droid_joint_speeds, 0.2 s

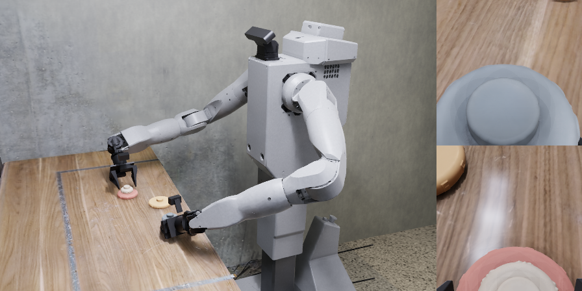R joints -39 -39 40 70 -16 -5 78, 651 -173 47, -4 81 -58, 100 5 -1, 69. L joints 51 61 -80 -90 50 -3 41, 568 173 15, 18 -86 -48, -98 -21 0, 73. Torso joints -275. Base. Camera 1016 1689 903, -36 -87 -34, -92 39 0

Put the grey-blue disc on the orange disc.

[-0.04, -0.04, -0.01, 0.27, -0.01, -0.25, 0.01, 0.23, 0.00, 0.00, 0.00, 0.00, 0.00, 0.00, 0.00, 0.65, 0.000, 0.000, 0.000, 0.00]
